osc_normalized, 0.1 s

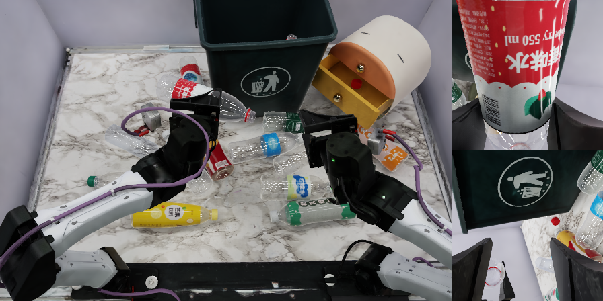R 279 -147 273, 96 4 -29, -27 -23 -93, 65. L 333 60 291, 98 -7 -16, 16 -7 98, 53. Camera -168 36 974, 48 0 -87, -1 -100 0

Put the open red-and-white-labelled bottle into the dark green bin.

[0.007, 0.081, 0.017, 0.049, -0.005, 0.010, -0.45, 0.000, 0.000, 0.000, 0.000, 0.000, 0.000, 0.16]
